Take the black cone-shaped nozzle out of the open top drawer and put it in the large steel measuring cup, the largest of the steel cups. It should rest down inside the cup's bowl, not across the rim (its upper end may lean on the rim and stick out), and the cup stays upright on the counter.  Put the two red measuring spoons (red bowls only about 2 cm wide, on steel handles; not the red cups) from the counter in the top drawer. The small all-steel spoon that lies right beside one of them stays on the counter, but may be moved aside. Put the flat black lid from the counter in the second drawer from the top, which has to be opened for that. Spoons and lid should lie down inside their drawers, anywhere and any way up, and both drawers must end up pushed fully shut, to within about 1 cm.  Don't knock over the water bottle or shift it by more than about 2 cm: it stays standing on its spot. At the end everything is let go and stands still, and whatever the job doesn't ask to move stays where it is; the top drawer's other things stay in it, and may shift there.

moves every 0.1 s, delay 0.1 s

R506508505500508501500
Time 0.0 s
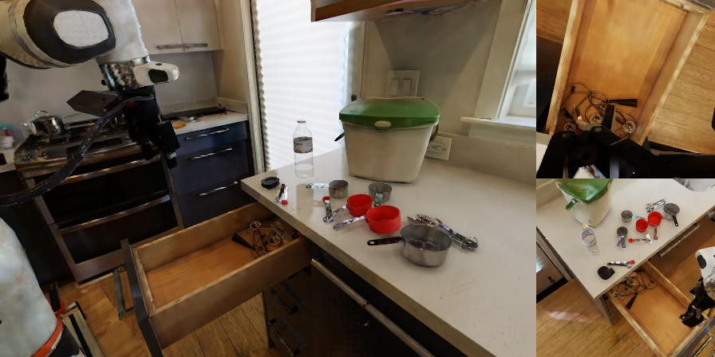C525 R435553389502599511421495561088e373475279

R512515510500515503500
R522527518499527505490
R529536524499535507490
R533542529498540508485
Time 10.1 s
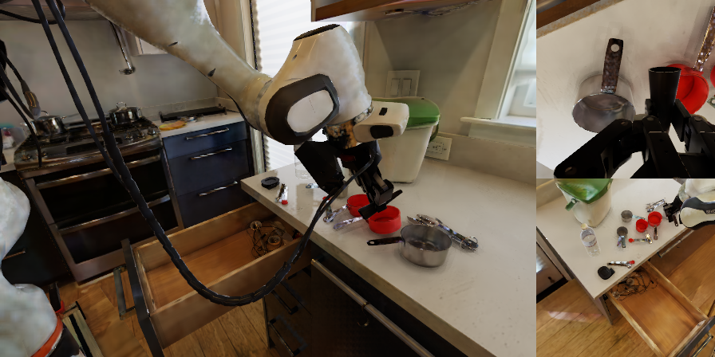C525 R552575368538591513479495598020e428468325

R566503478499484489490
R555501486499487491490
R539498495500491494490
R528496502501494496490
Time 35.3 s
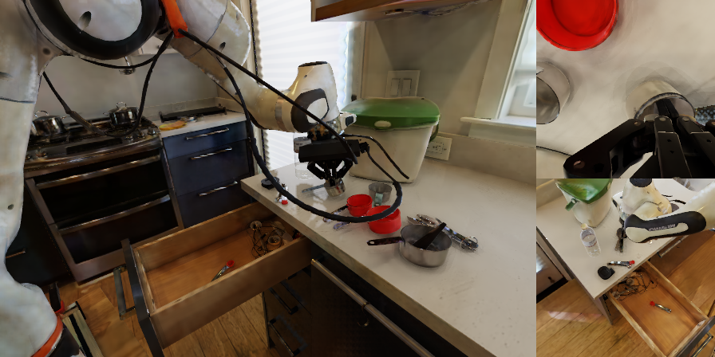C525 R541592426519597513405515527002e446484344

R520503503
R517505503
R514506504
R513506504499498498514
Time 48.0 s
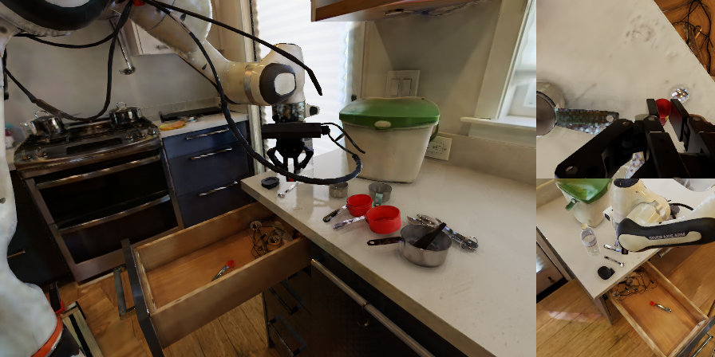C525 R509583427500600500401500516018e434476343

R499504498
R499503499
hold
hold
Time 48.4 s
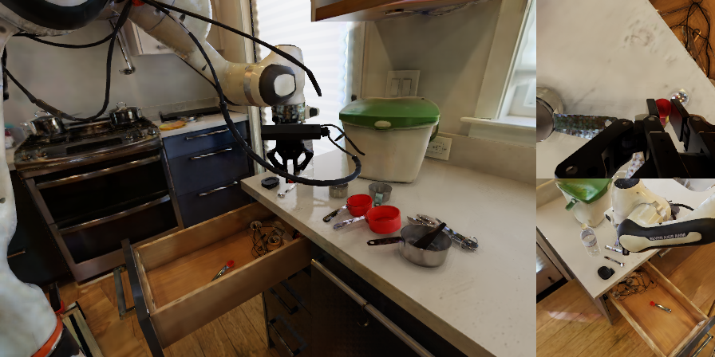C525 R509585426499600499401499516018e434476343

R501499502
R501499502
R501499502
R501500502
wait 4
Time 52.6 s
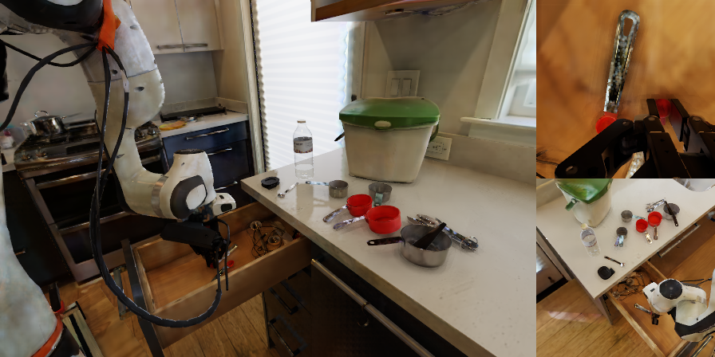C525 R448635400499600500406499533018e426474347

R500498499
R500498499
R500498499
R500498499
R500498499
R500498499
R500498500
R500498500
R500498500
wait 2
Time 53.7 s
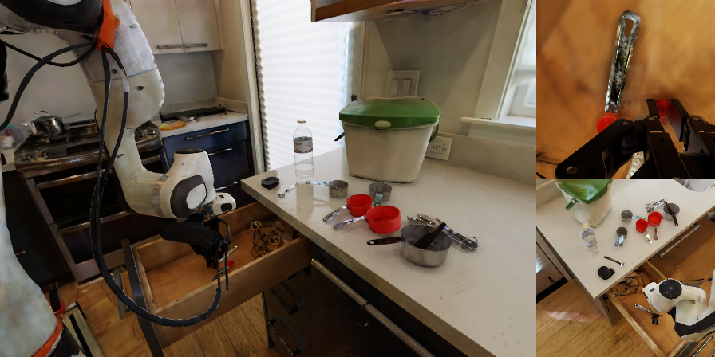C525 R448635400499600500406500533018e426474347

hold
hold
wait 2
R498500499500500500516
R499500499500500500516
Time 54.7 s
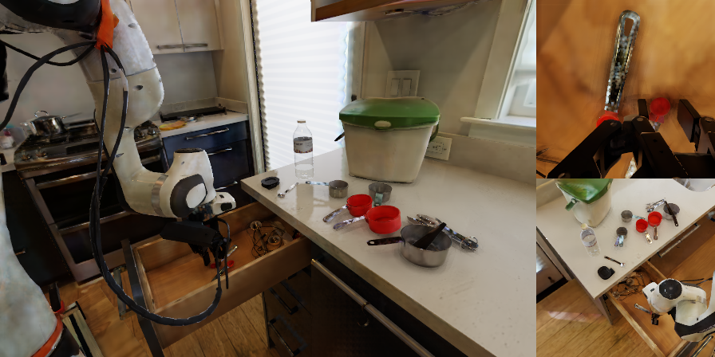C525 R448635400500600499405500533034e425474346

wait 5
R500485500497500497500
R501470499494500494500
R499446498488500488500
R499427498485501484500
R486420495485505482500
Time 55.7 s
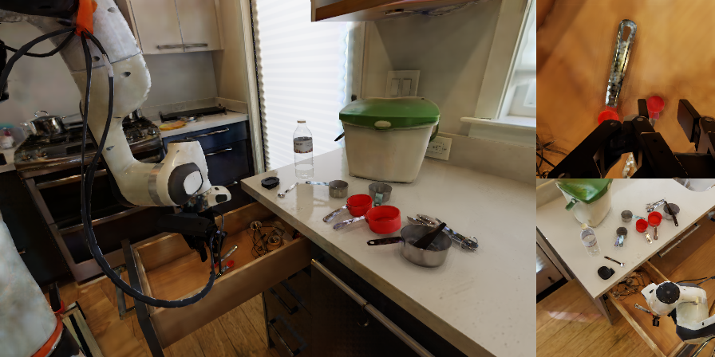C525 R447625398507599489406510532034e416469340

R473421490487508482500
R454438483492513485500
R441454478496516488500
R431470473498518491500
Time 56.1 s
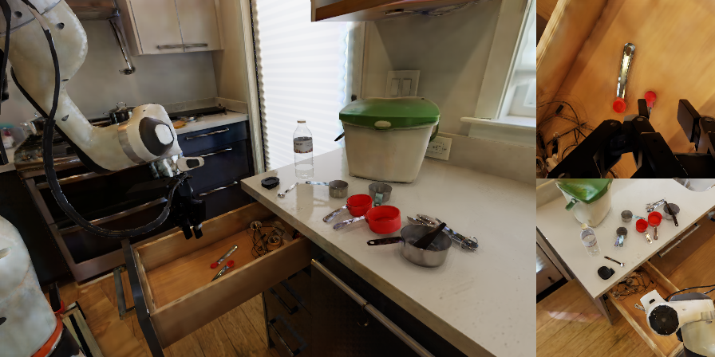C525 R438606396521595477412529538034e402464326

R425478470499519494500
R423485468500520494500
R423488468500520495500
R424494466501520495500
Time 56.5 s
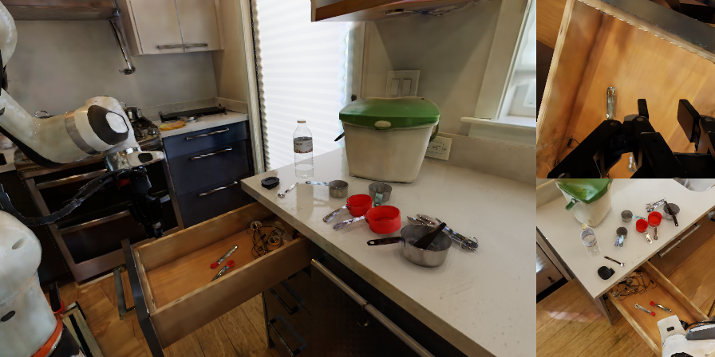C525 R413599386525592471426538556034e391463312

R425499464501520495500
R427507463500520495500
R428512461500520495500
R441527467500516496500
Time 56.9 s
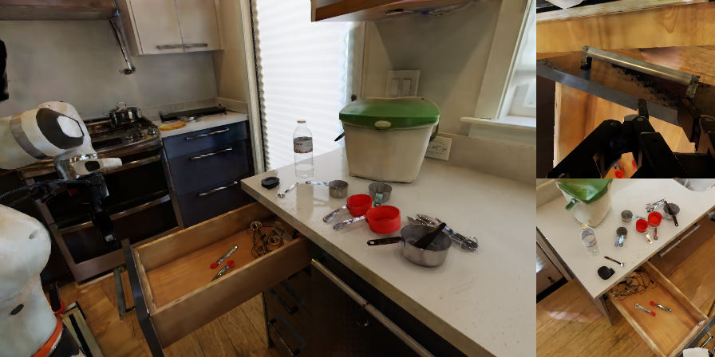C525 R392599375526591466442542570034e387464305

R453539473499513498500
R471551483499508500500
R481560491498506503500
R494560498497504505500
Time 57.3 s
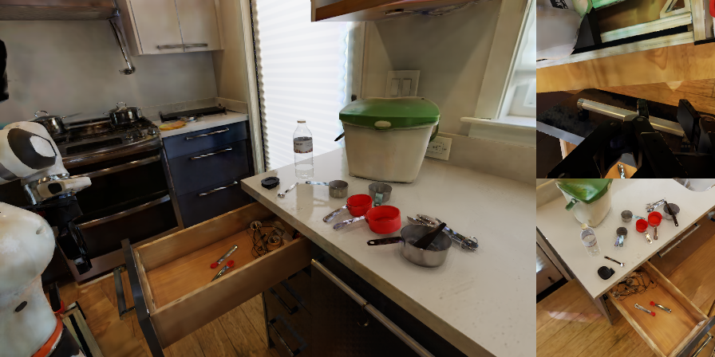C525 R384608368528590466451544575034e386464307

R504557504497502506500
R508543509497502506500
R509530511497502507500
R507519512498501506500
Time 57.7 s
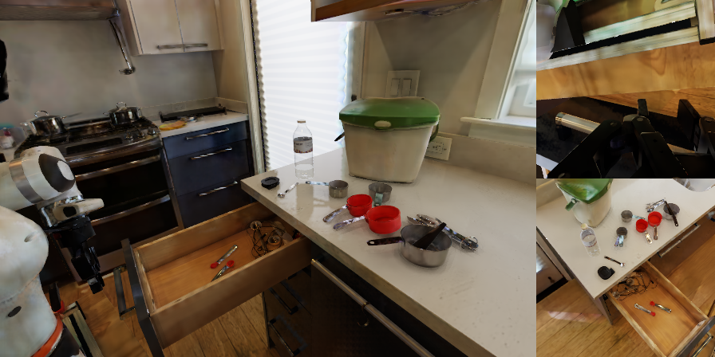C525 R388621367528589465453545576034e390464324

R505511515499501505500
R499508514499500505500
R495506511500500505500
R493506509500500505500
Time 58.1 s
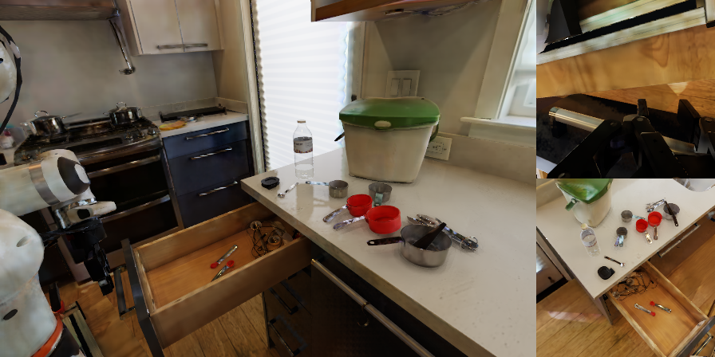C525 R392623369527589464453545576034e393464330

R493506508499499504500
R493506508499499504500
R493506508499499504500
R493506507499500504500
R495505505499500504500
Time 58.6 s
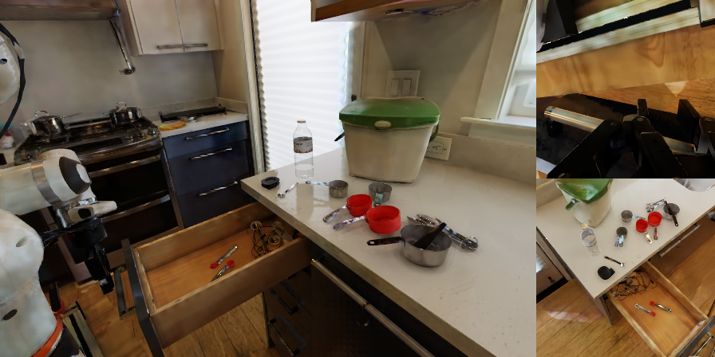C525 R391623370525590464452544576034e394465332

R497504503
R499502501
hold
hold
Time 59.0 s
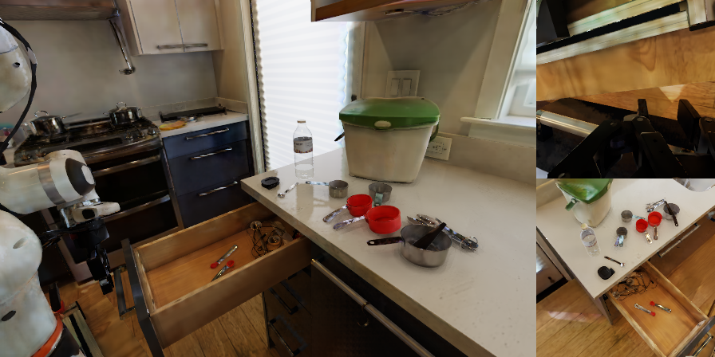C525 R390625371522590462451544576034e395465335

R501498500
R501498500
R501498500
R501498500
R501498500
R501498500
R501498500
R501498500
hold
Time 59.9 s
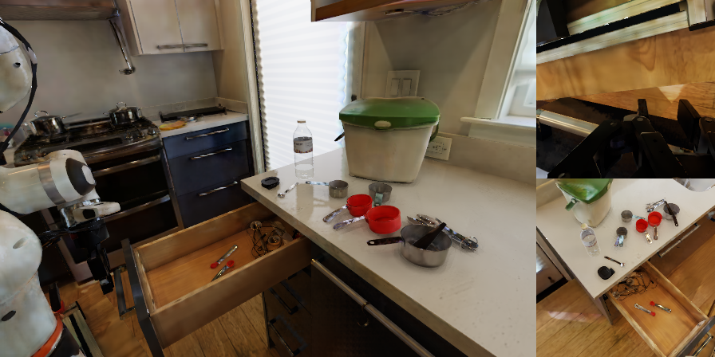C525 R390625371523590463451543576034e395465335

R501499498
R500500497
R500500497
R500500497
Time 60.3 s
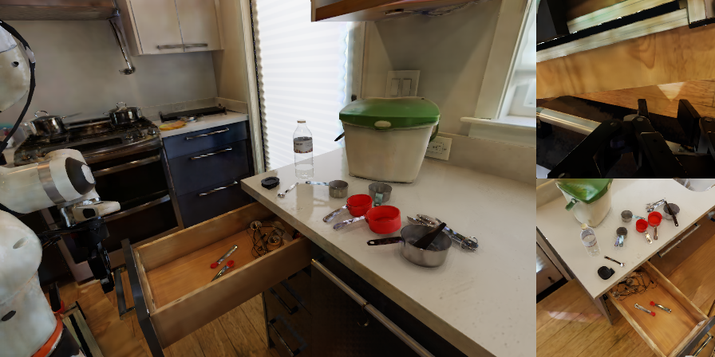C525 R390624371523590463451543576034e395465334

hold
hold
hold
hold
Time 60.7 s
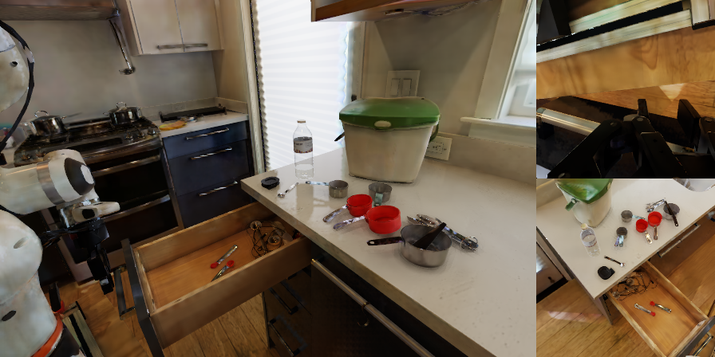C525 R390624371523590463451544575034e395465334

hold
R502500502
R505500504501500501500
R514500508503500502500
R522501513505500503500
R533501518507500504500
R543502522508500505500
R556501528510500505500
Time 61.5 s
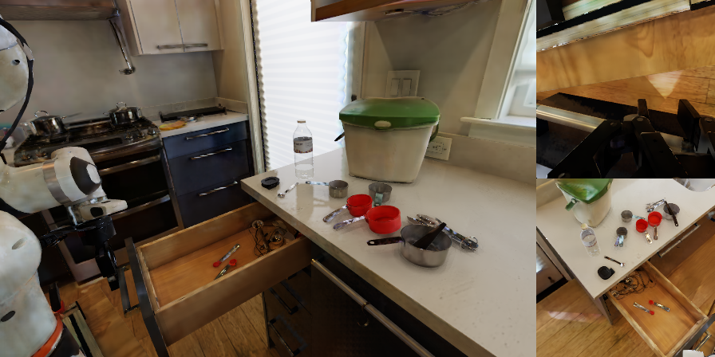C525 R395624374520592467449538577034e396465333

R565501531511500506500
R571501532512500507500
R572502532512500507500
R571503532512500507500
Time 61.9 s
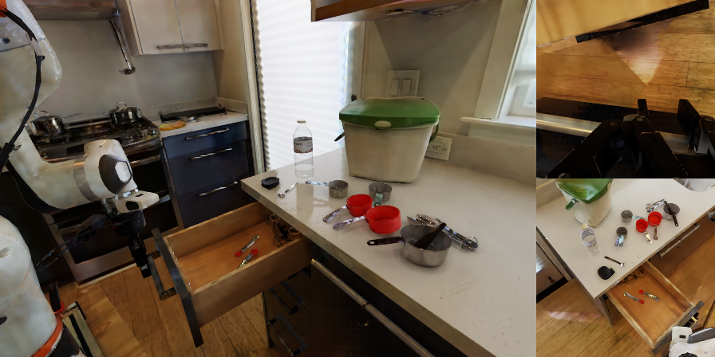C525 R414624385512597480447523582034e401465332

R568504534512500508500
R566506537512499507500
R565509538512499507500
R566511539513500504500
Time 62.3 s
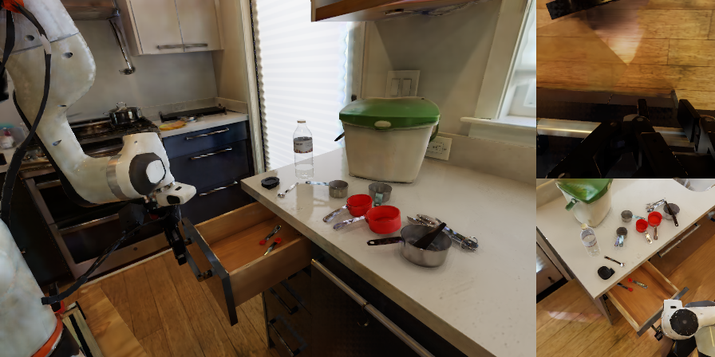C525 R434622395507600494445509583034e409466334

R567512539514499500500
R568513539514499497500
R568513538514498496500
R569513538514498495500
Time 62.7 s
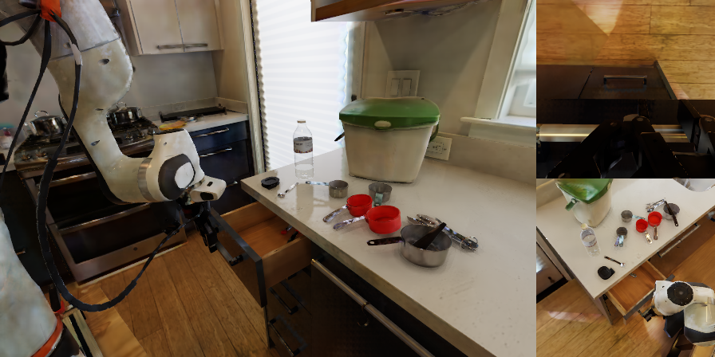C525 R450622405509599508445498583034e417468338

R570514538514498495500
R568514536513498495500
R565515533512498495500
R557515529511498496500
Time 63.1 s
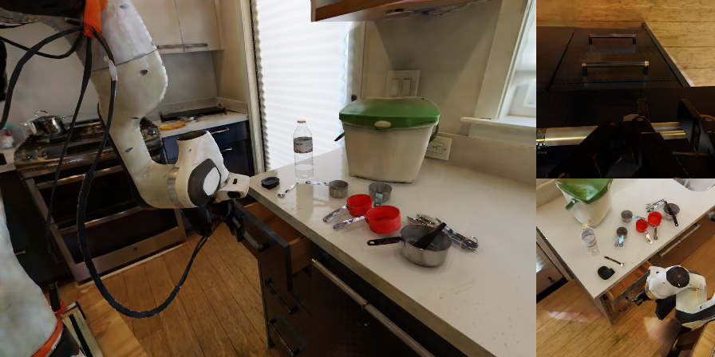C525 R468621415515596523443489582034e426473343

R551516526510498496500
R541516522507499498500
R534515520504499499500
R525514516
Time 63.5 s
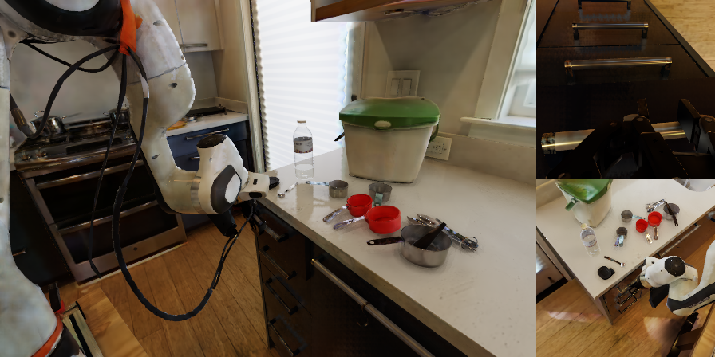C525 R482622422519593532442485580034e434477347

R518513514
R512513510
R507513506
R507511504
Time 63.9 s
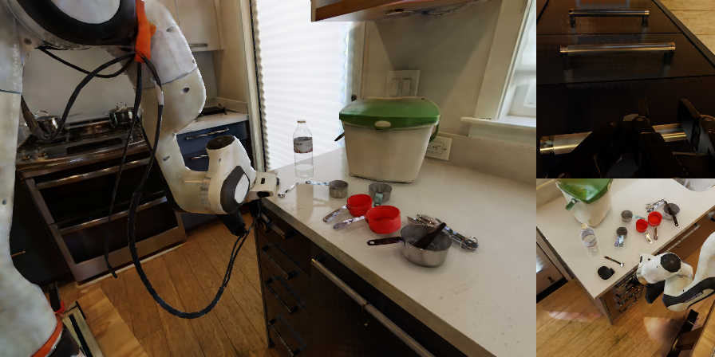C525 R486623425519592533442484580034e437480348

R507510504
R507509503
R507509503
R507509503
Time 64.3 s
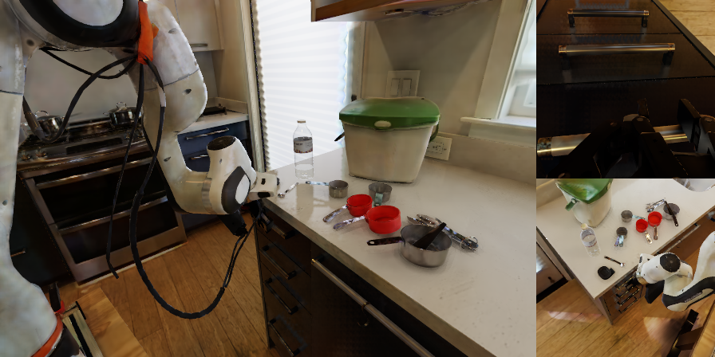C525 R486623425519592533441484579034e438480348

R506507503
R505503503
R503500503
R503497503
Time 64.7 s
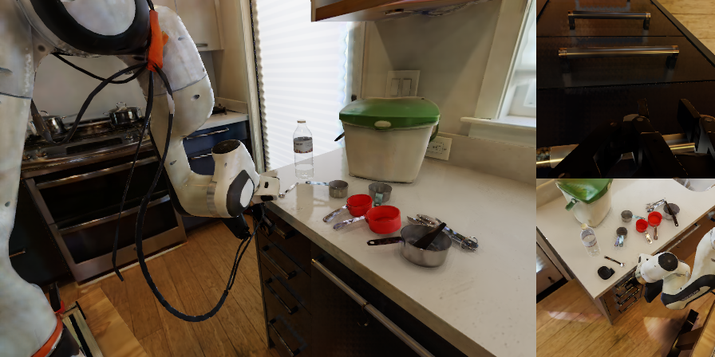C525 R487626425518593533441483579034e440482349

R503497503
R497499500502508501500
R492500497504515502500
R483503492507526504500
R475505488510534505500
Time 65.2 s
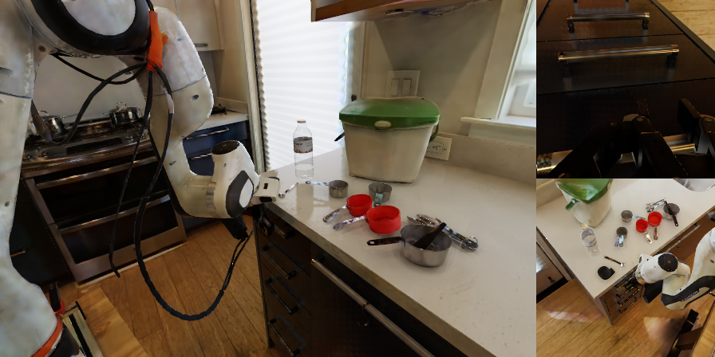C525 R487627425519593533447481583034e439482350

R469509486510539506500
R465513482510541507500
R468517482510542507500
R473520482510542507500
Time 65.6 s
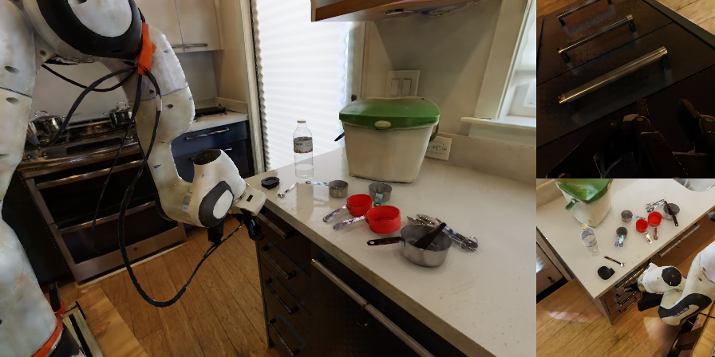C525 R481630425525590534482469594034e431484359

R480525484510543506500
R485529485509543506500
R488532489509543506500
R490534494510543505500
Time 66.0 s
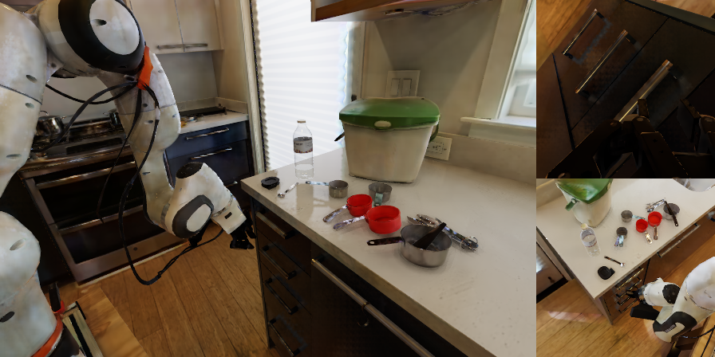C525 R474638424532590531530460587034e425490370

R494533498510543505500
R497532499510543505500
R506529503509537504500
R513525506507532503500
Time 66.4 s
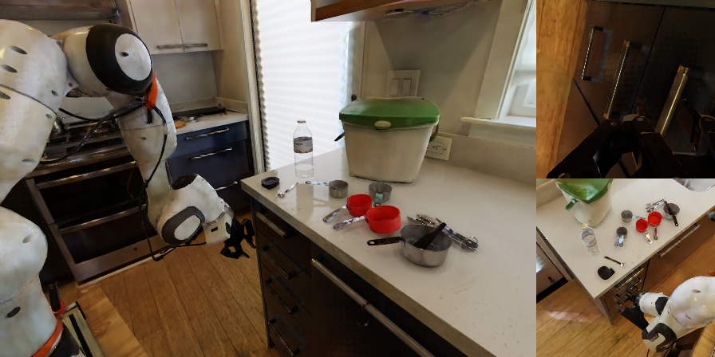C525 R473648426537589526564456563034e422499378

R522518508504521501500e487523519
R528511510501513500500
R527505507500507499500
R522501504499505499500
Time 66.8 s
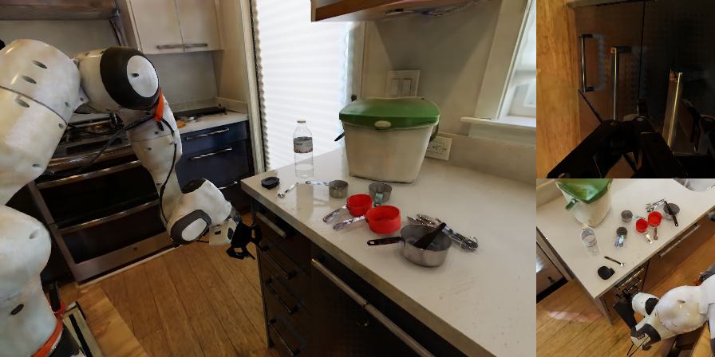C525 R479652431539589524573454551034e420506382

R512499498499503500500
R504499494498503500500
R499499491
R497499489
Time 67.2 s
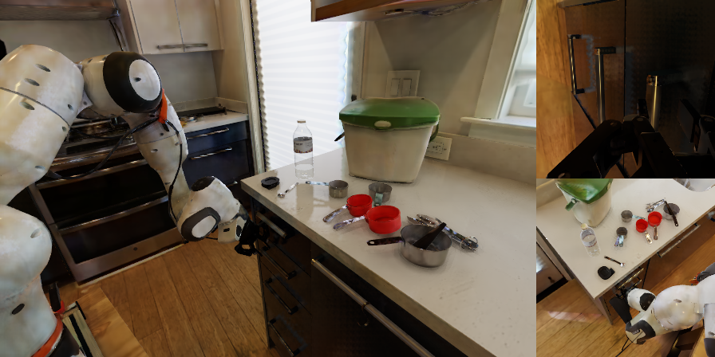C525 R484653434540589524574454549034e420508384

R497498488
R497498488
R497498488
R496498490
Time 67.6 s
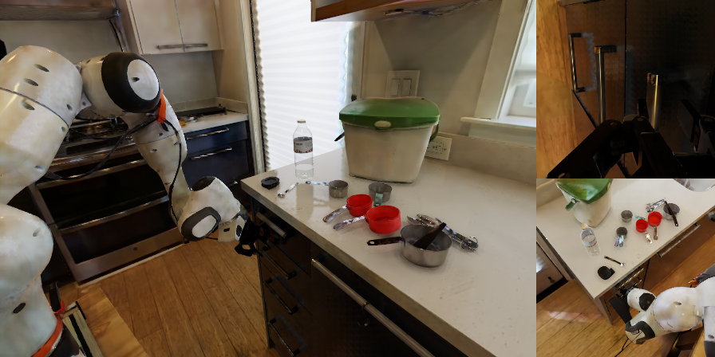C525 R484653433540589522574454549034e419508384

R496498493
R498497495
R499496498
R500496499
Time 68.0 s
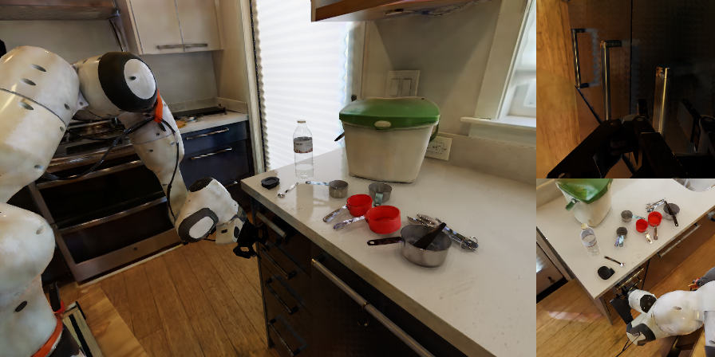C525 R483653431541589521575454548034e418508384

R500496501
R499496501
R499497501
hold
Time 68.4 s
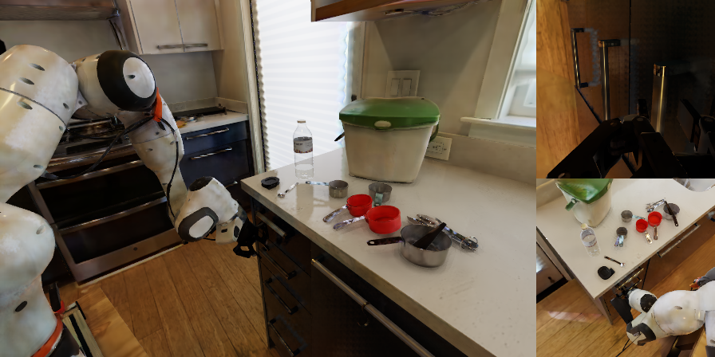C525 R483652431541589521575454548034e418507384

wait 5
R502505501
R504509502
R506513503
R508518505
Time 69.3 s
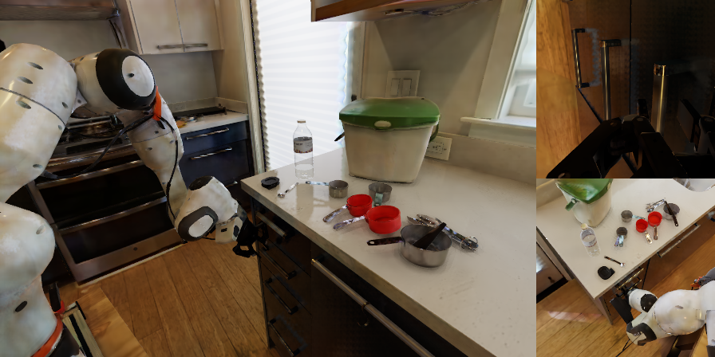C525 R483652431540589521575455548034e418507384

R510519506
R510520507
R509517507
R507514507
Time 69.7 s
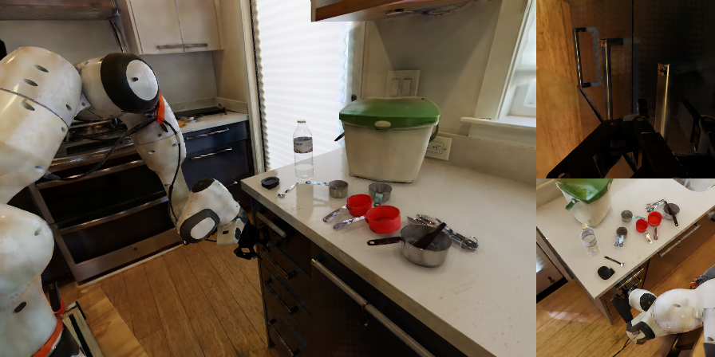C525 R484655431540589520576455548034e419509384

R506511507
R506509507
R505508506
R505505504
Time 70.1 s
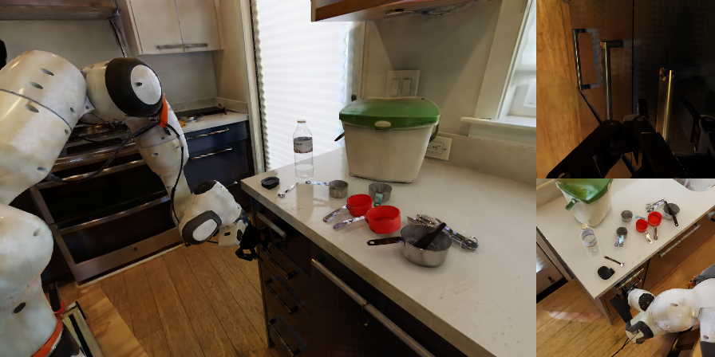C525 R485657432540589521575455548034e420511385

R503503502
hold
hold
R499497500
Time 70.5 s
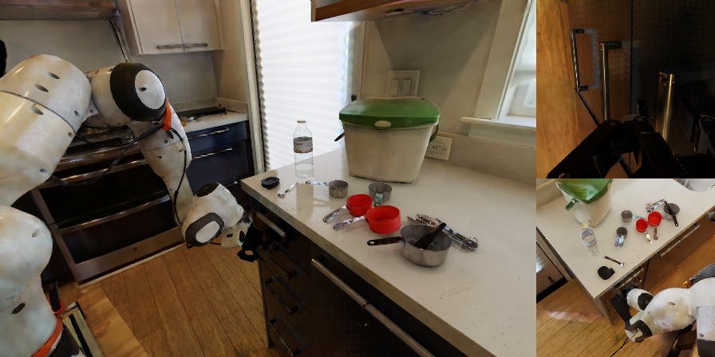C525 R485658433540589521575455549034e421513386

R499497499
R499498499
R499498498
R499499498
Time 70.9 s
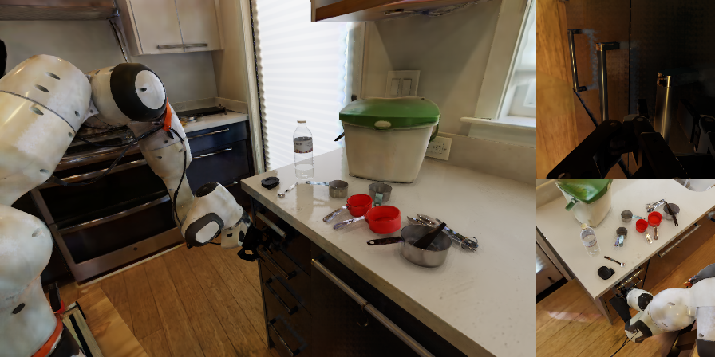C525 R486658433540589521575454548034e421513386

R499499498
R499499498
R499499498
R499499498
R499499499
R499498499
hold
R499498500
R499498500
R499498500
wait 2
R499499500500500500466
R499500500500500500466
R499500500500500500469
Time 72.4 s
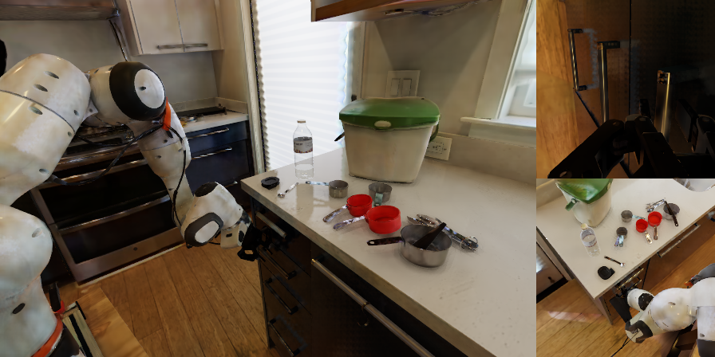C525 R485658433541589521575454548021e421512386

R499501500500499500480
R499501500500499500485
R499501500500500500485
R499501500500500500485
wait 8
R493501496500500501490
R487501493499500502490
R475501485498500503490
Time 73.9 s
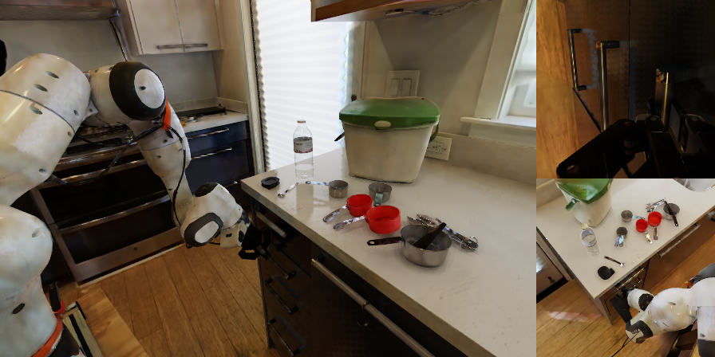C525 R485657432541589521575454548016e421512385

R464501478497500505490
R450501470496500507490
R440501463495500509490
R432501458495500510490
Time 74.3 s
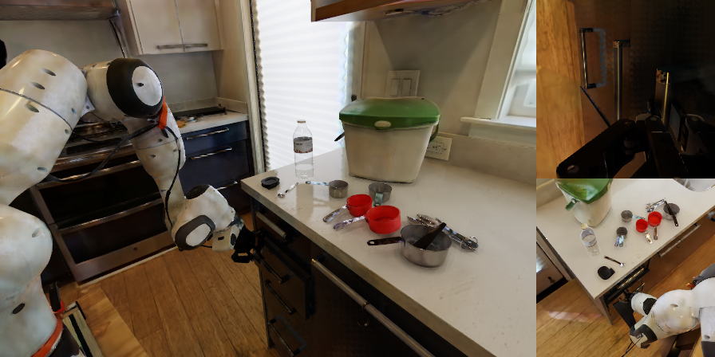C525 R478657428540589521575456549015e420509385

R428501456494501510490
R427501455494501511490e484475490
R428501455494501511490
R433501458494501510490
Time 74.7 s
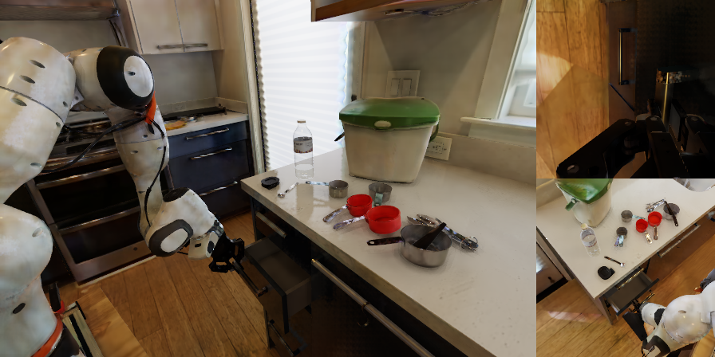C525 R459658415532593517578464551015e416503382

R437501461494501509490
R447501467495501508490
R455501472495501507490
R467501479496501505490
